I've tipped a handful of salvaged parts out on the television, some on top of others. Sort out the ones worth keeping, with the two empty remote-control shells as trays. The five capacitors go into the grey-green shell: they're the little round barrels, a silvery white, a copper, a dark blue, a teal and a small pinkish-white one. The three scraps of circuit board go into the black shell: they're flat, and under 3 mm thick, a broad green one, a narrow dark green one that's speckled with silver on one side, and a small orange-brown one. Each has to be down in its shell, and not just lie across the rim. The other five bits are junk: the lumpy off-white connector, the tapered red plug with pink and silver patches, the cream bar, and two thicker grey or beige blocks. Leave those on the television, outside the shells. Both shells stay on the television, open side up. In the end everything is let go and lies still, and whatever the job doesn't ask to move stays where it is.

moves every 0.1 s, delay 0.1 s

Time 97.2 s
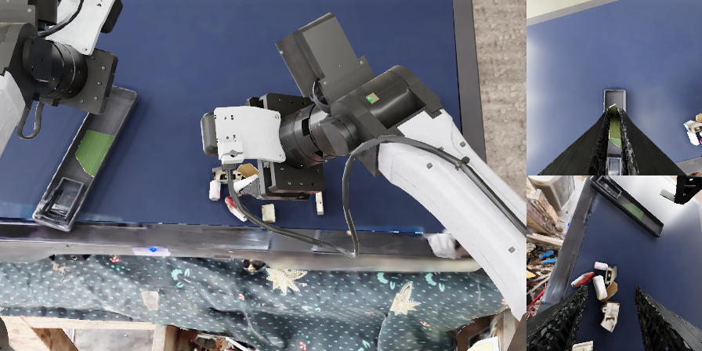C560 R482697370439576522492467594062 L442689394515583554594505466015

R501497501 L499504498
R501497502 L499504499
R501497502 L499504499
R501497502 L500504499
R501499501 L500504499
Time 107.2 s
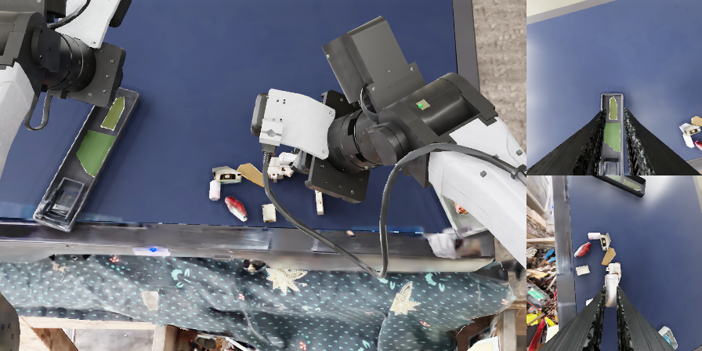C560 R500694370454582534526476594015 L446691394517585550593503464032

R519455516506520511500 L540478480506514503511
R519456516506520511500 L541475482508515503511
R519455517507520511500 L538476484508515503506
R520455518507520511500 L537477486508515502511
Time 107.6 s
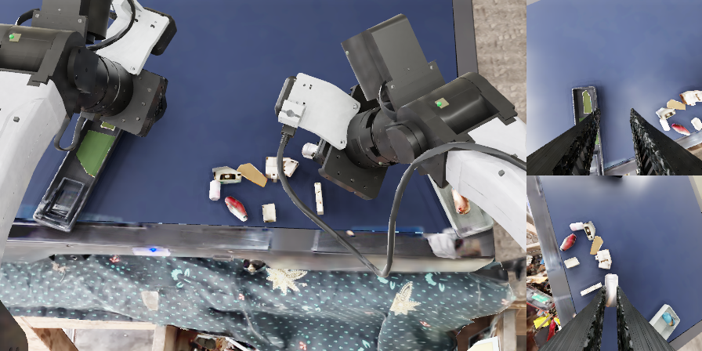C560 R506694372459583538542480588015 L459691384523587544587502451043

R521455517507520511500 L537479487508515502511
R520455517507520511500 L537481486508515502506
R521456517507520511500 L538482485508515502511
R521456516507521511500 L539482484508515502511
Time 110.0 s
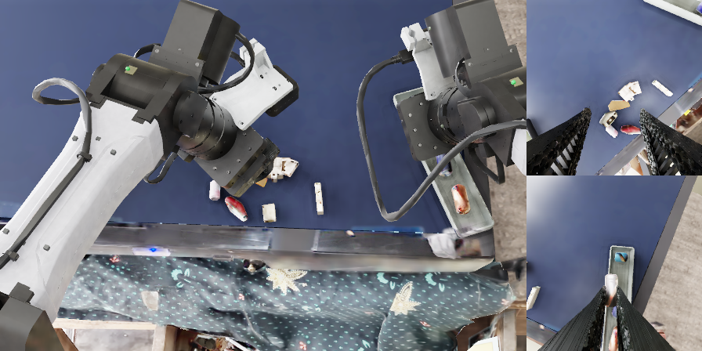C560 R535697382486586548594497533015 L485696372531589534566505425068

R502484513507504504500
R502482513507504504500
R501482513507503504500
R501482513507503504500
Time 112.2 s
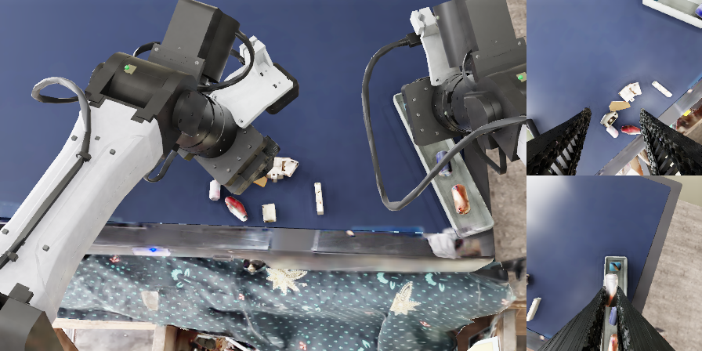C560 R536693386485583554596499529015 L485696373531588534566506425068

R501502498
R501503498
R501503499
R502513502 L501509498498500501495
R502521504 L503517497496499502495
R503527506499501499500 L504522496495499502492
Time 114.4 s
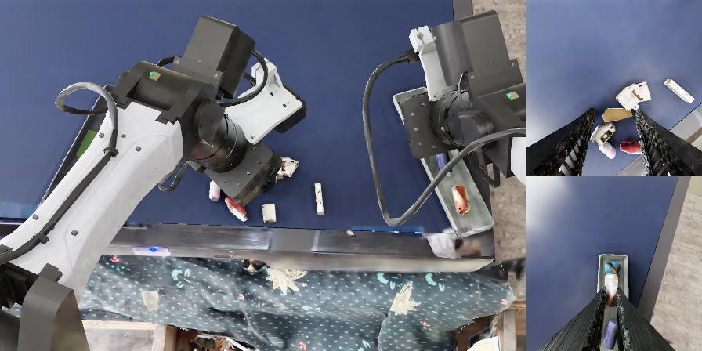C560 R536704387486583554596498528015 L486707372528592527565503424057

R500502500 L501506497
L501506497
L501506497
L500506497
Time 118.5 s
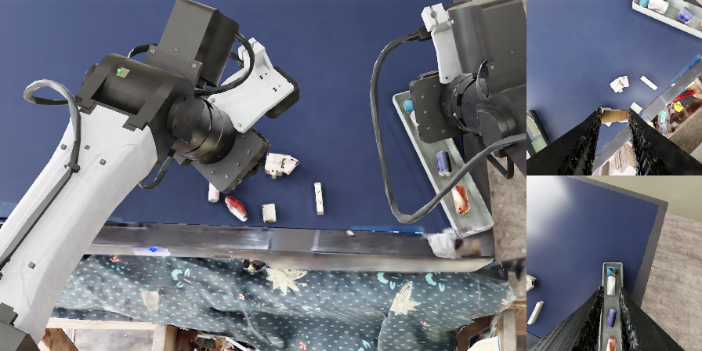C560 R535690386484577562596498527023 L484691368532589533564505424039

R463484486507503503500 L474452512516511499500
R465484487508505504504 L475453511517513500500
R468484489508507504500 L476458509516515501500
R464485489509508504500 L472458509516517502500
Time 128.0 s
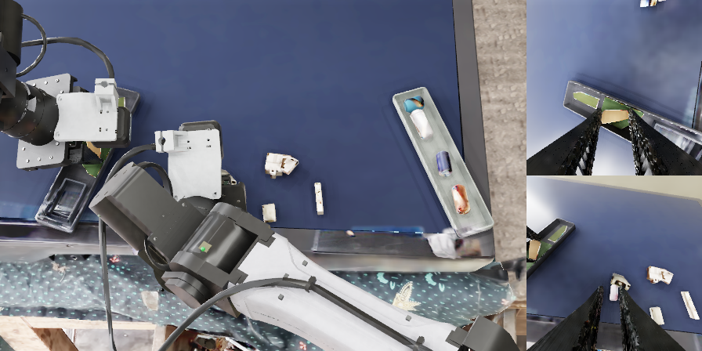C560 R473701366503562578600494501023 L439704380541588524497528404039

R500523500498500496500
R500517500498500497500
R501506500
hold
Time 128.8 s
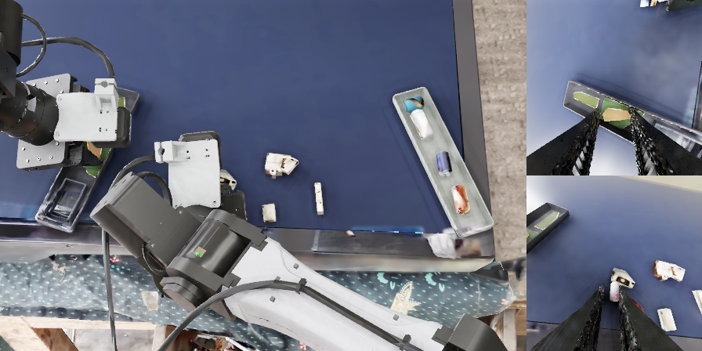C560 R473707366505564577600491501019 L439704380541588525497528404050

R501500500500500500492 L500502500
R501500500500500499492
R500500500500500499494
R500500500500500500495
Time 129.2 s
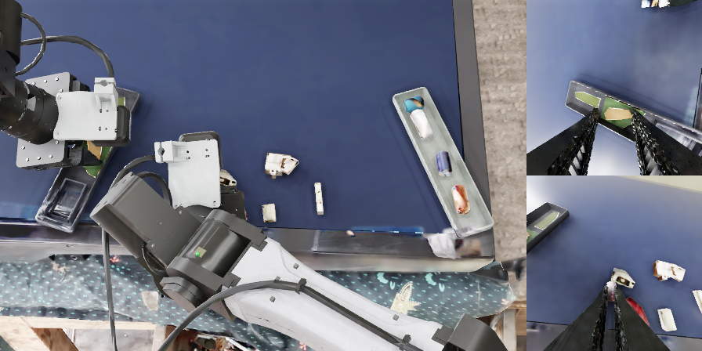C560 R473707366505564577600491501010 L439703380541588525497528404047

R501500500500500500495
R501500500500500500495
R500500500500500500506
hold
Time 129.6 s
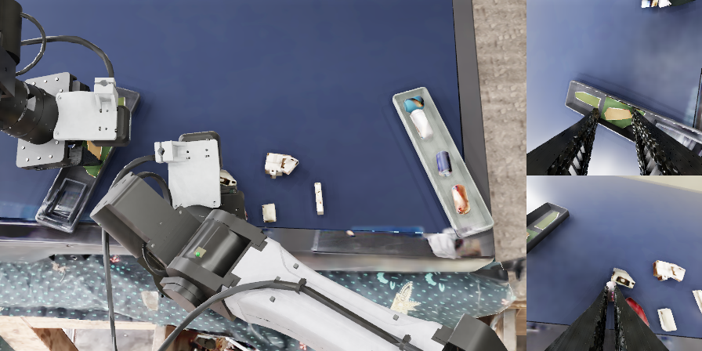C560 R473707366505564577600491501010 L439703380541588525497528404047

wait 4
R502477499502500503500 L500481498505500500500
R503453498505500507500 L500461496510500500500
R504431497507500511500 L500442495514500501500
R505409496510500514500 L500427496518500501500
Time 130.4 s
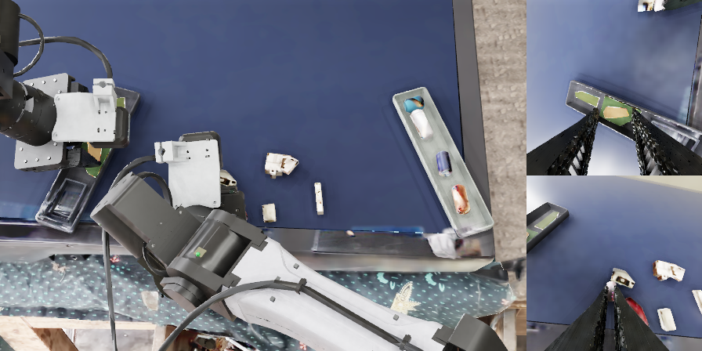C560 R473706366505564577600491501010 L439698379541587528497532405047

R504413497510500514500 L500445498514500501500
R504430497508500511500 L500469500508500500500
R503453498505500508500 L500488502504500500500
R517469502501498505500 L500495499499494499505
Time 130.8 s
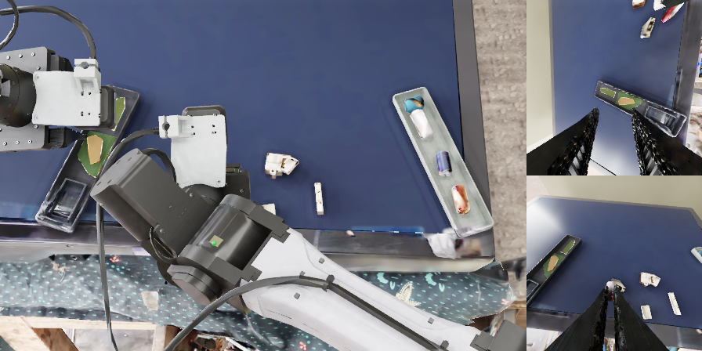C560 R473691366500560580600499501010 L439685378540583538497542409047

R531472506498497504500 L500494496497489498505
R539470508496495504500 L499494494496485497500
R542460514497494507500 L500493491495482497506
R540457514498493509500 L501490491496481496505
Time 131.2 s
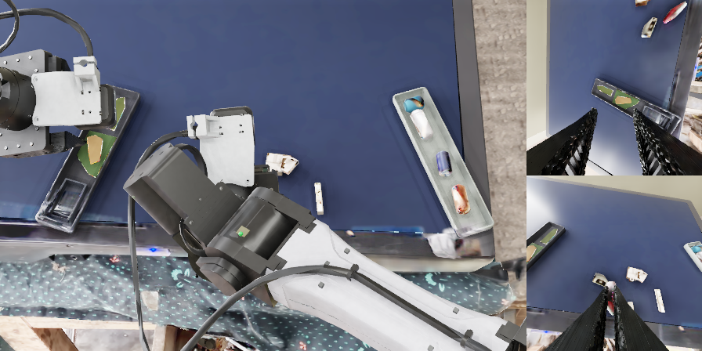C560 R486694367502566575600494502010 L438686376538585537507537407054

R535460510498491508500 L501488493497481496500
R532465509497490507500 L501489495497480496506
R532468509497489506500 L502490496497480495506
R532471508497489506500 L503491496497480495500
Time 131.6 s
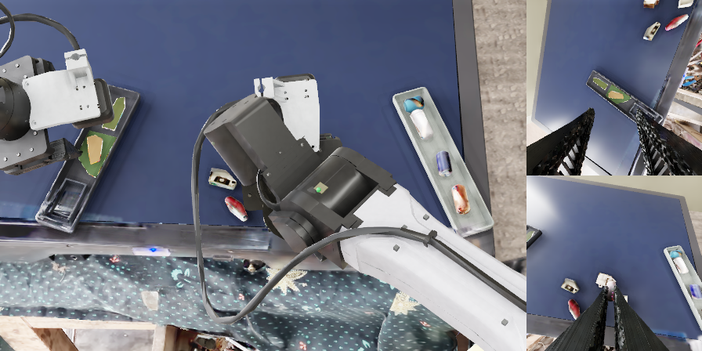C560 R500692371499572569600495507010 L436684372534586538525531408062

R534470507496489505500 L505491495498480495506
R534469507497489505500 L505489495499480495506
R533469505496489504500 L505489496499481494500
R536473501495489503500 L504488497500480494505
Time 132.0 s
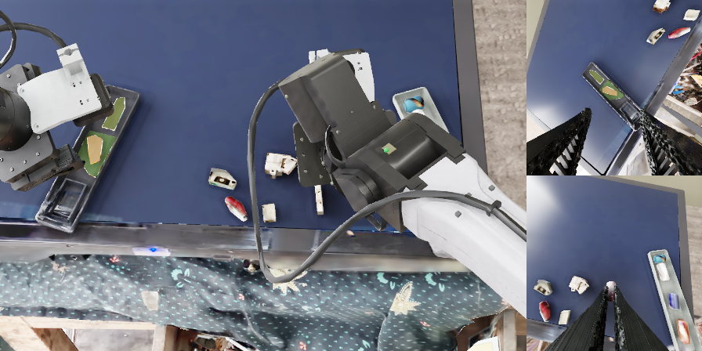C560 R513691376495577563599497512010 L437684369530587539542524413068

R538475500494488502500 L504490498500480494505
R537475500495489502500 L505491497500480494500
R537474500495489501500 L505489498500480494506
R536473500495488501500 L505489498501480493506
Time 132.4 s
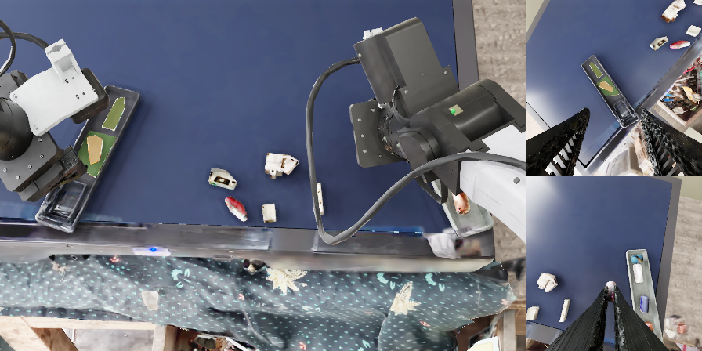C560 R527694379494583555598496517010 L437683366527587540558518421075

R533471501496488502500 L504489498501480493500
R524481502495489502500 L504490498502481494506
R514494500494491501500 L504489501503483494506
R504505499493492501500 L505490502503485495500
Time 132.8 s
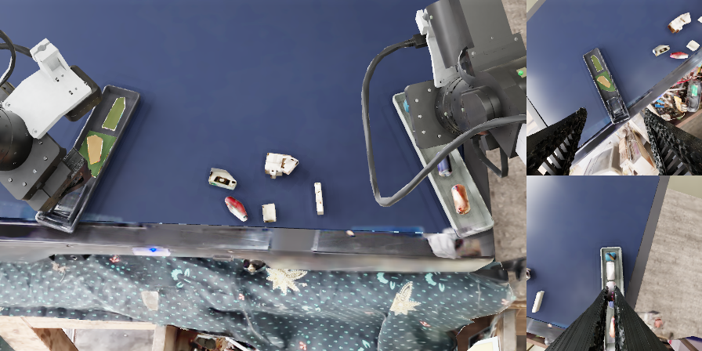C560 R539690382493586550597495522010 L437682364525587542572513432083

R501513499492493501500 L504490503504487496500
R500513498493494501500 L505491504504489497500
R502503500496495502500 L504491504504492497500
R500494500499496503500 L504489503504489496505
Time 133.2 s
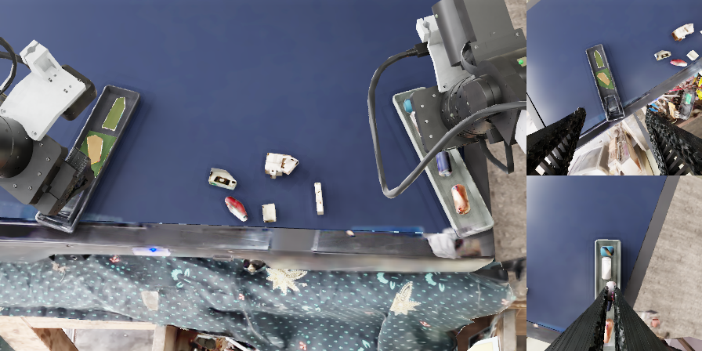C560 R540698382493591542596495526010 L437682363523587544579509440083

R497488501501497504500 L504489500504485495505
R496488500501497504500 L504489499504483494500
R496488500501497504500 L504488499505482494506
R496488500501497503500 L504488500505481493506
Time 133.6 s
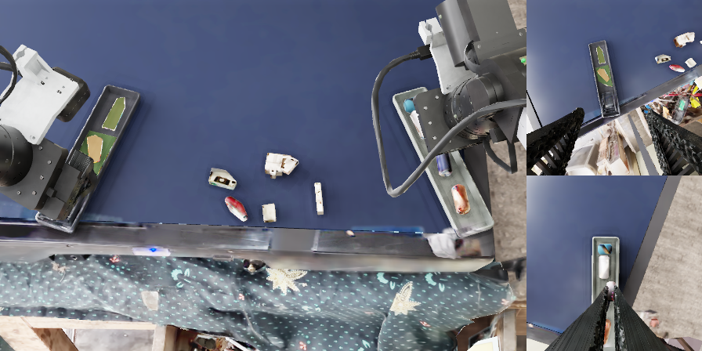C560 R541698382493591541596495527010 L437681361521586546586506449089

R497488501501498503500 L503489501505481493500
R498492500 L503489504505486495500
R499496499 L503489507506491497500
L504491509506494499500
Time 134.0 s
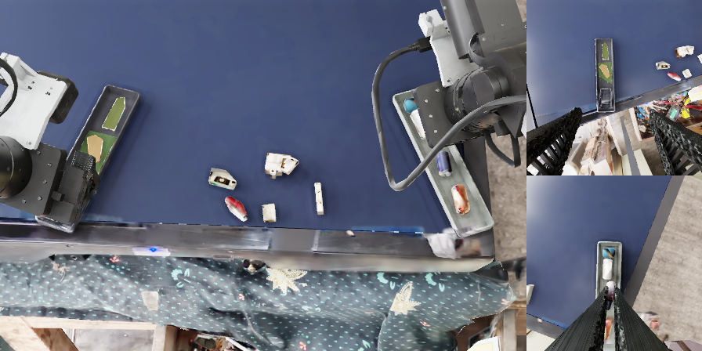C560 R540695382489590542596498529010 L436680359519585549593501463093

L504492508505496499500
L504492508505498500500
L504491507505498500500
L503492506505499500500
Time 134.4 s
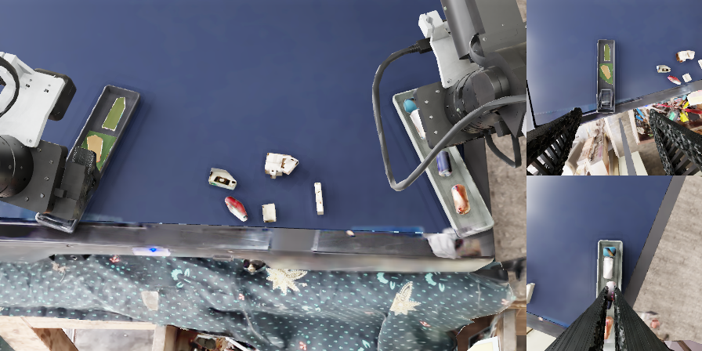C560 R540695382489590542596498529010 L437680360518585550594501465093

L502493505504499500500
L500496503
hold
hold
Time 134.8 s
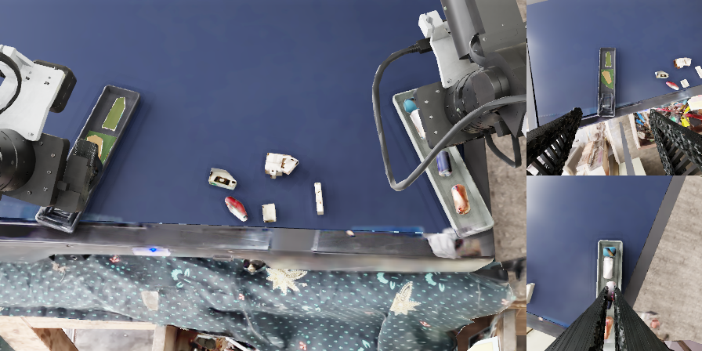C560 R540695382489590542596498529010 L437678361517582554594502467093

L500502499
L501502499
L501502499
hold
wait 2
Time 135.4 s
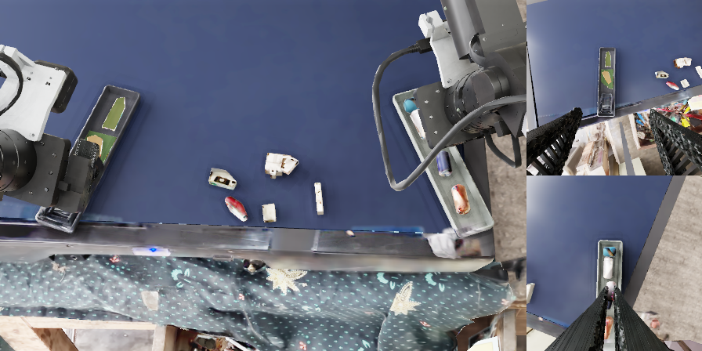C560 R540695382489590542596498529010 L438678361518583554594502466093

hold
R502506501
R503511501
R503514501
R502509505503501501500
R500500508505500501500
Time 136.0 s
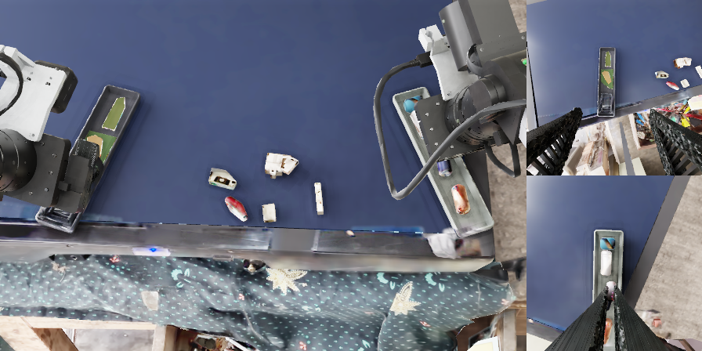C560 R541702380491592537596498529010 L438678361517583554594502466093

R499497509506500501500
R499496509506500502500
R499499507505500501500
R499499506505500501500
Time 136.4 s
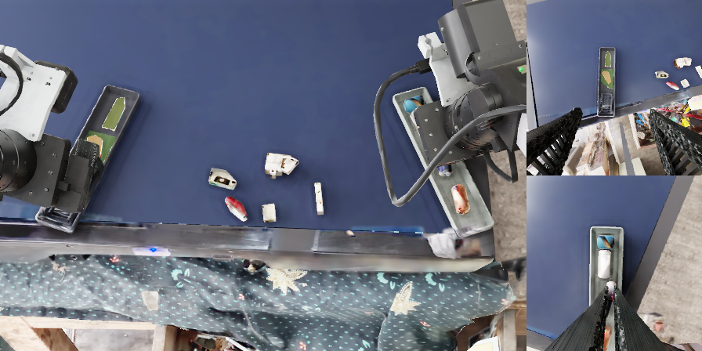C560 R541704380491592538596498529010 L438678361517583554594502466093

R499497507506500501500
R499495507505500502500
R499494506505500502500
R499494506504500501500
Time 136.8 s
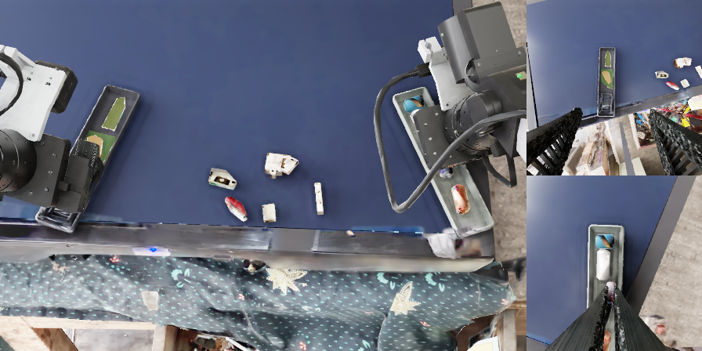C560 R541705381490591539596498529010 L438678361517583554594502466093

R499494505504500501500
R499494505503500501500
R499494505503500501500
R499494504503500501500
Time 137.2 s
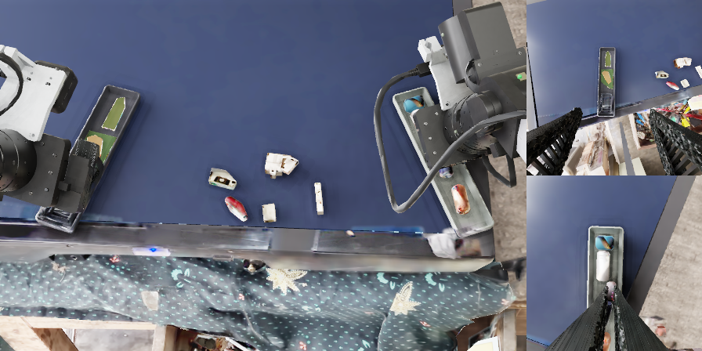C560 R541705381490591540596498529010 L438678361517583554594502466093

R500495504
R500496502
R500496501
R500497500
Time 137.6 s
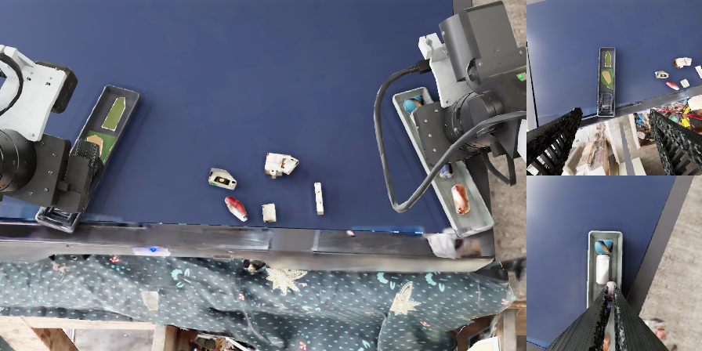C560 R541704382489590542596498528010 L438678361517583554594502466093

R500498500
hold
hold
hold
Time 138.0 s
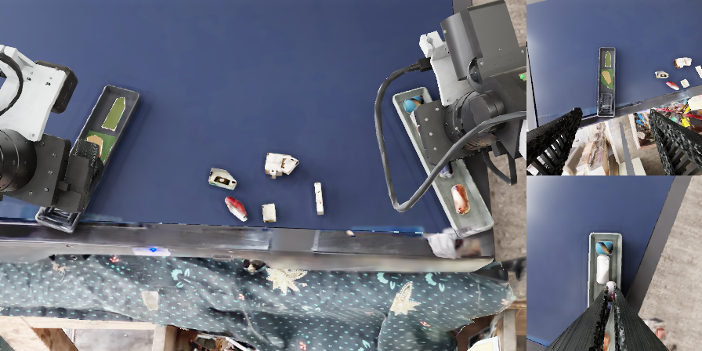C560 R541704382489590542596498528010 L438678361517583554594502466093

R500500499500500500514
R500500499500500500508
hold
hold
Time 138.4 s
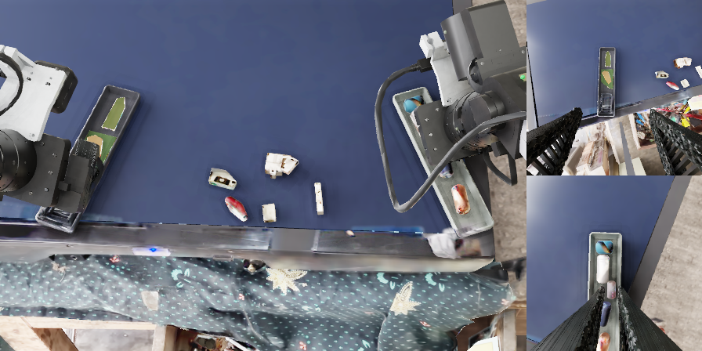C560 R541703382489590542596498528019 L438678361517583554594502466093

hold
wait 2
R500482499504500501500
R501464498508500502500
R501447497511500503500
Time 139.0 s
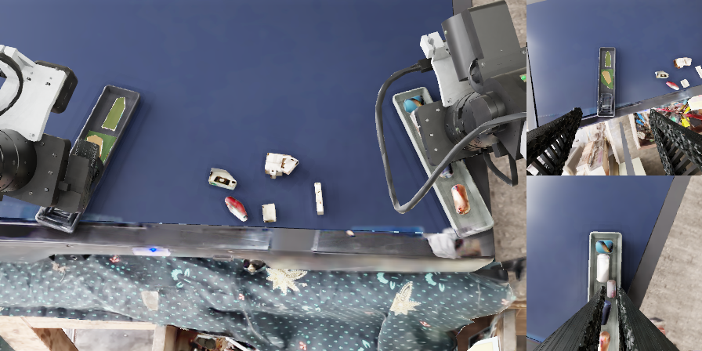C560 R541701381489589544596498528019 L438678361517583554594502466093

R501439497513500504500
R500459498509500503500
R499482500504500501500
R499496487500500500524
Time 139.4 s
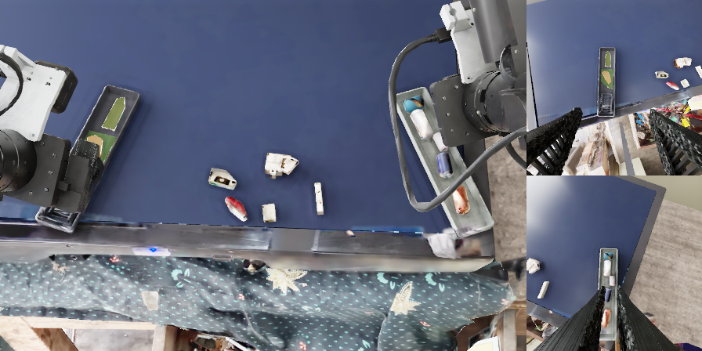C560 R541684380485582555596498528019 L438678361517583554594502466093

R498498474498500499524
R498497471498500499514
R497489469499500500527
R495491468499501500526
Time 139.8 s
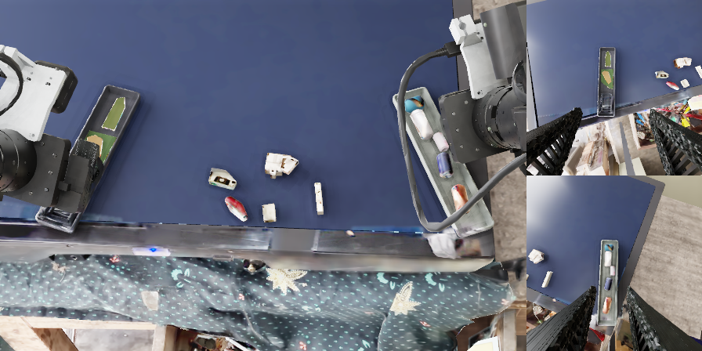C560 R543683374485583554596498529048 L438678361517583554594502466093

R495497466497501499514
R496501476496502499500
R497503480496502499526
R499506481495502498526
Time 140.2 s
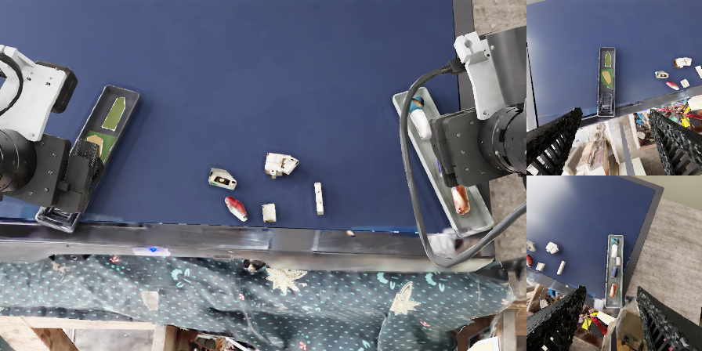C560 R542678366484582555596499529079 L438678361517583554594502466093

R499507478495502498514
R498504480495501498500
R498504482496502498500
R498505484496502498500
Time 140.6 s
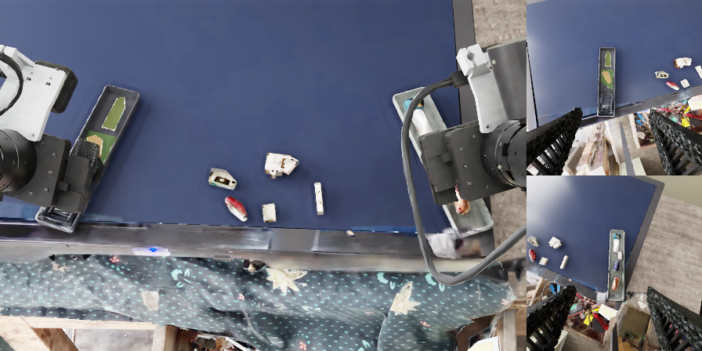C560 R542678361485582555596499529093 L438678361517583554594502466093

R499507484495502498500
R499506484495502498500
R499506485495502498500
R499507487496501498500
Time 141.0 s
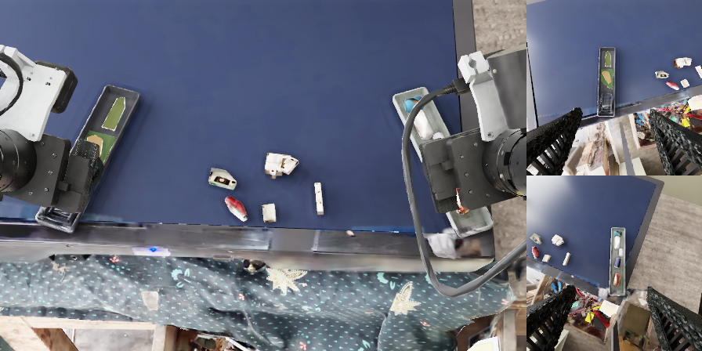C560 R542677358485583554596499529093 L438678361517583554594502466093

R499508490496501498500
R499508493496501498500
R498508494496501498500
R498507494496501498500
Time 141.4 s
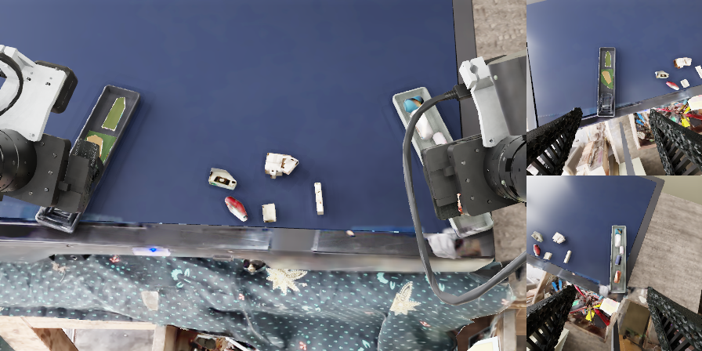C560 R542677357485583554596499529093 L438678361517583554594502466093

R498508494496501498500
R499507496496501499500
R500505498497501499500
R500504500
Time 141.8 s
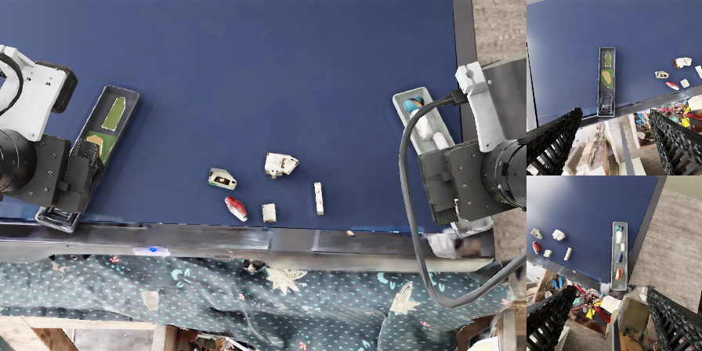C560 R541678355486584552596498528093 L438678361517583554594502466093

R500503501
R499502502
R498502503
R498501503
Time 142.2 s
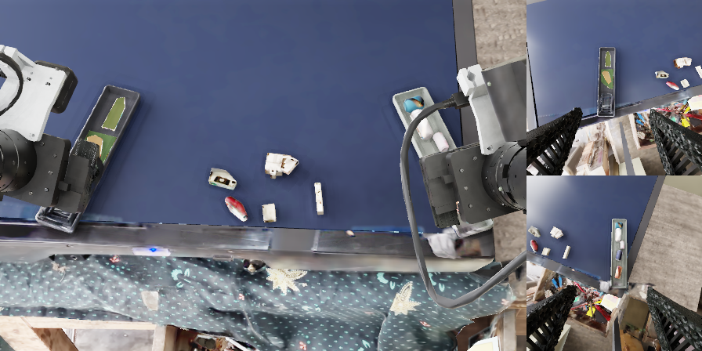C560 R542679355487585551596498528093 L438678361517583554594502466093

R498501503
R499500502
hold
hold
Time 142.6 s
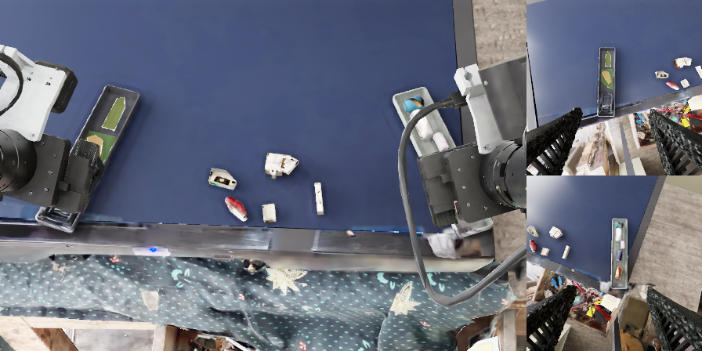C560 R541679355487585551596498528093 L438678361517583554594502466093

hold
hold
hold
hold
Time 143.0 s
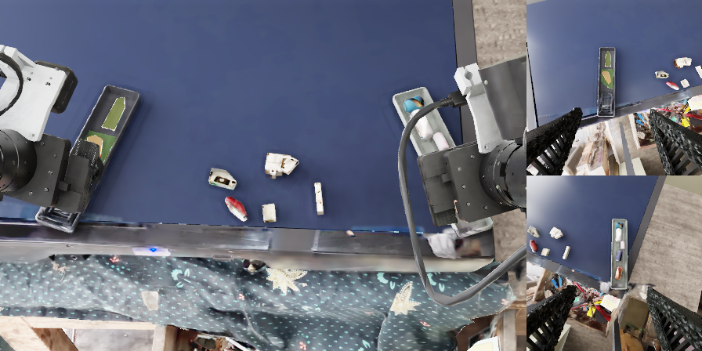C560 R541679356487585551596498528093 L438678361517583554594502466093

hold
hold
hold
hold
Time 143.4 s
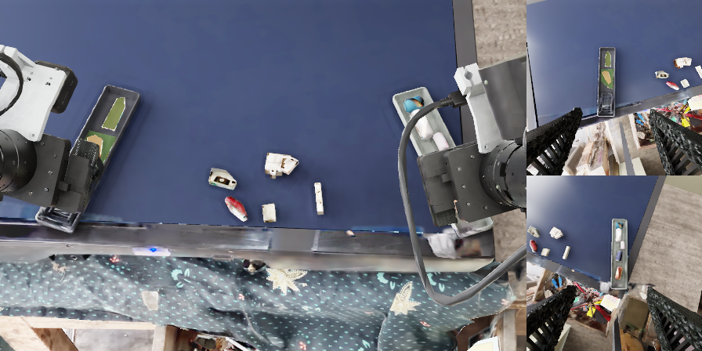C560 R541679356487585551596498528093 L438678361517583554594502466093

hold
hold
hold
hold
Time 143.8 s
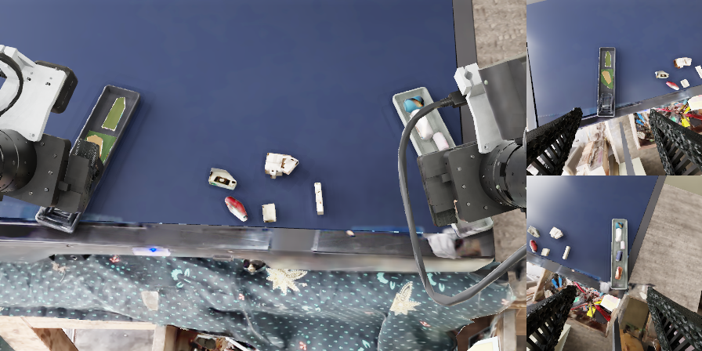C560 R541679356487585551596498528093 L438678361517583554594502466093

done
